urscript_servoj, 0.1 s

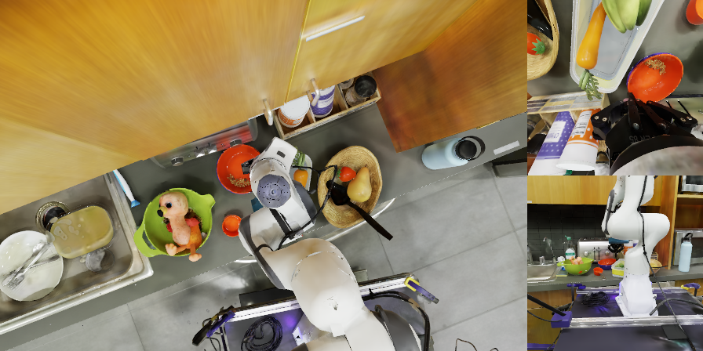R joints 2 5 4 -149 -15 171 19, 511 70 97, 31 0 -95, -2 100 -1, 0. Camera 406 91 1446, 4 -1 -100, -22 -98 0
servoj([0.0344, 0.0908, 0.0743, -2.5919, -0.2598, 2.9794, 0.3232])
rq_move(254)

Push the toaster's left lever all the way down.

servoj([0.0566, 0.1870, 0.0470, -2.5365, -0.3135, 3.0231, 0.3686])
rq_move(255)
